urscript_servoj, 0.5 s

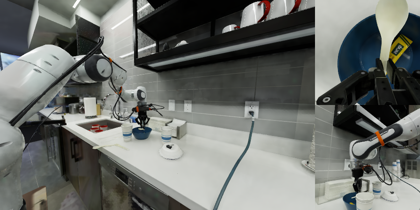R joints 18 36 3 -82 -8 113 -14, 657 222 85, -5 -11 -99, -64 77 -6, 12. Camera 111 -438 359, 74 67 -9, 67 -74 0
servoj([0.3171, 0.6280, 0.0495, -1.4283, -0.1429, 1.9643, -0.2506])
rq_move(219)

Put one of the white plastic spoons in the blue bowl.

servoj([0.3288, 0.7052, 0.0468, -1.3809, -0.1514, 1.9989, -0.2330])
rq_move(255)
